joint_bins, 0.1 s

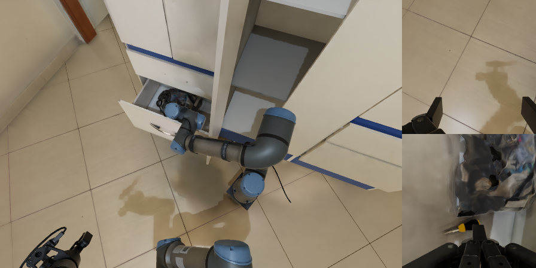R joints -72 -96 -112 -59 63 -7, 557 -389 228, 19 -42 -89, 36 -81 46, 1. L joints -45 -53 -111 -84 71 40, 372 371 475, 49 2 -87, 2 -100 -1, 88. Camera 81 4 1301, 27 -30 -91, -74 -67 0

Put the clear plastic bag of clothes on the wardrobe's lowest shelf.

128 129 128 128 129 128 0 128 128 128 128 128 128 255
